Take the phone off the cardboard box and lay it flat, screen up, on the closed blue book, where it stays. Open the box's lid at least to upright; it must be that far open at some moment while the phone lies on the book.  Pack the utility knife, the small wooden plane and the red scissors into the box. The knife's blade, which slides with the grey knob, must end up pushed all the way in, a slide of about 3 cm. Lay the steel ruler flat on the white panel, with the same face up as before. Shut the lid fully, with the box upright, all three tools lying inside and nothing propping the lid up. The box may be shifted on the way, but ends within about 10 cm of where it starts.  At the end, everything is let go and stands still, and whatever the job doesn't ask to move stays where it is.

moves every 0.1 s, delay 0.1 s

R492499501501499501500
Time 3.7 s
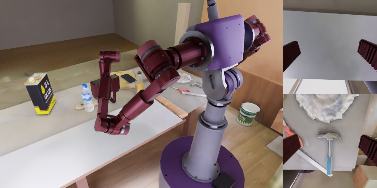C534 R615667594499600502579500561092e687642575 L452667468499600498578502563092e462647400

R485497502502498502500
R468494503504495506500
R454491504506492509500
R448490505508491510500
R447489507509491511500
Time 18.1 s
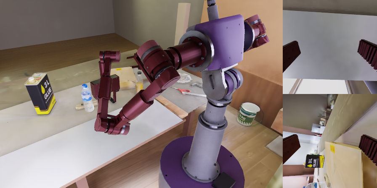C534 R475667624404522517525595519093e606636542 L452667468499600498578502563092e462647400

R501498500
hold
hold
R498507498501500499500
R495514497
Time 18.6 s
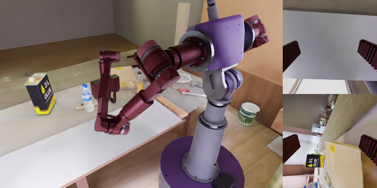C534 R475667623404522517525595520093e606638541 L452667468499600498578502563092e462647400

R491510490
R487504485
R492484485e501506491
R500465489e505510489
R502458480511496497500
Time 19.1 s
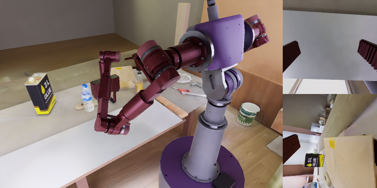C534 R471662617404522517525595519093e607640537 L452667468499600498578502563092e462647400

R503457473520494495500
R504461463522493495500
R506464460522493495500e518519488
R507471456521493495500e523521493
R509476455522493495500
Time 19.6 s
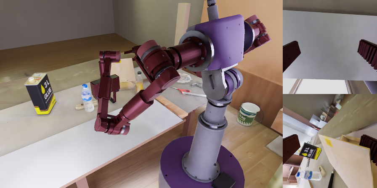C534 R474642599404525515529577557093e613647529 L452667468499600498578502563092e462647400

R510481451522493495500
R510485450521494496500
R511491448521493496500e527517497
R511496448520493496500e529517505
R513503448521493495500
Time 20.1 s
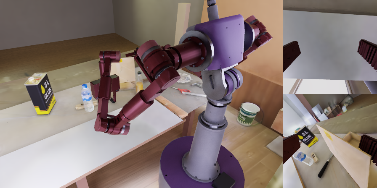C534 R479634575404527513525549583093e623655524 L452667468499600498578502563092e462647400

R514508449521493496500
R513514449520493496500
R513519452520493496500e528512501
R509516466514495497500e522508507
R506513480509497498500
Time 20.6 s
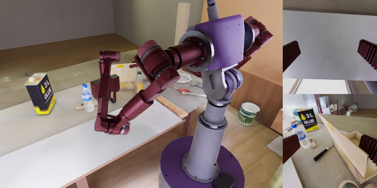C534 R485640549405529511516514598093e636661522 L452667468499600498578502563092e462647400

R503506491504499500500
R501502498
hold
hold
hold
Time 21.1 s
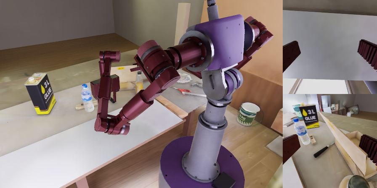C534 R487642545405529511514508599093e640663522 L452667468499600498578502563092e462647400

R507497503
R513493506
R530493511500500499500
R545494514
R553511508498500488493
R556525501497499479493
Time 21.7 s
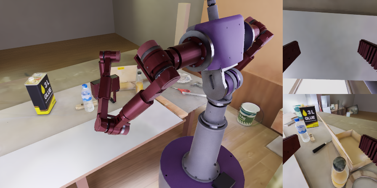C534 R505642550408537511515508599089e648664526 L452667468499600498578502563092e462647400

R556529500497499477490e510499517
R557531500496499476492e506498520
R556530500497499476490
R556529499497500477492
R557528500497500478491
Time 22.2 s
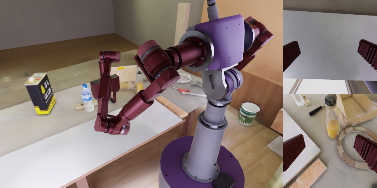C534 R535659548432574505516508598075e653664533 L452667468499600498578502563092e462647400

R557529499497500477493
R557527499498500478491
R557526499498499479493
R558526500498500479492
R558525499498500479493e515497516
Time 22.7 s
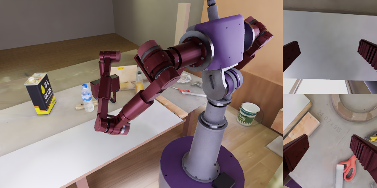C534 R566673548468595501519505598060e657663539 L452667468499600498578502563092e462647400

R560524498498500479492e519497517
R560522499498500480493
R560521498498501480492
R560521497498501481494
R557521497498501484494e534496511
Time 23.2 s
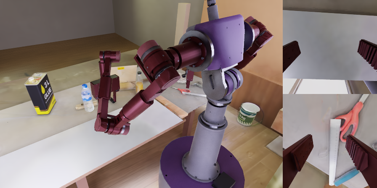C534 R598685547505600498521501598049e668662544 L452667468499600498578502563092e462647400

R556521496499500486495e540494512
R538517499500500493500
R522514499
R510507499
R503501500e504497506
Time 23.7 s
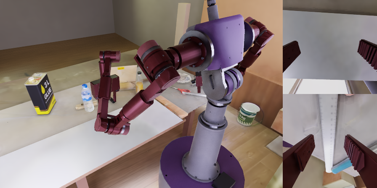C534 R617693546518598496522500598045e683660546 L452667468499600498578502563092e462647400

Re501498507
hold
hold
hold
R499507499
R498515499
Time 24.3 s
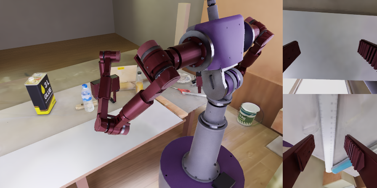C534 R616694545517599496522500598045e684660547 L452667468499600498578502563092e462647400

R498519499
R499521499e508497505
R500516499e507496508
R500509501
R500504500
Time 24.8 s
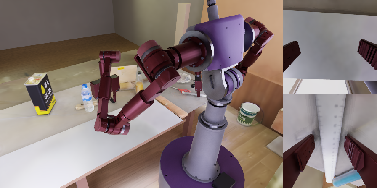C534 R615702545517598496522500598045e687659548 L452667468499600498578502563092e462647400

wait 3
R500502500
R500504500
R500502500500499500469
R500501501500500500469
R502500501500500499487
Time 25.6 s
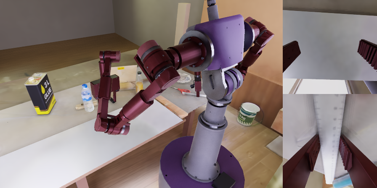C534 R615703545516599496521500598027e687659548 L452667468499600498578502563092e462647400

R501498501500500499488
R500498500500500500488
R500499500500500500488
R500496496500504500490
R499492493500507500490
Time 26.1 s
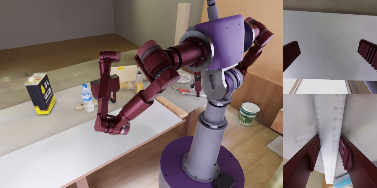C534 R615702545517598496523500597027e687659548 L452667468499600498578502563092e462647400

R497489493500506500490e494500504
R496486493500506500490e491499507
R496482495500504500490
R496478495500503501490
R496483497
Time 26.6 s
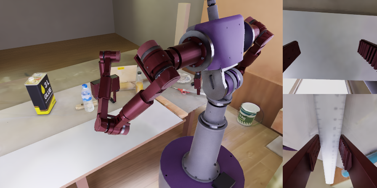C534 R614694541517598494534500594027e683659549 L452667468499600498578502563092e462647400

R498489499500501500490e494496513
R499495500e497495513
R500499502
hold
hold
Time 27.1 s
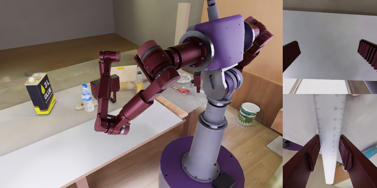C534 R613691541516598494534500594027e678659551 L452667468499600498578502563092e462647400

hold
R492499495500502500490
R485498491500504500490
R468497483499511501490
R455496476499517501490e456505493
R449496471499520501490e452503490
R447496471499522501490
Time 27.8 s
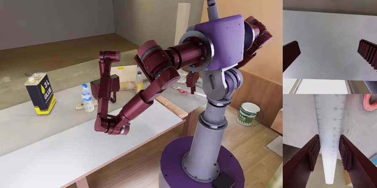C534 R596689531514598490557501582027e663661546 L452667468499600498578502563092e462647400

R445497469499524501490
R445497469499524501490
R446498468499523501490
R447499468499523500490e460495474
R448500469499522500490e462492477
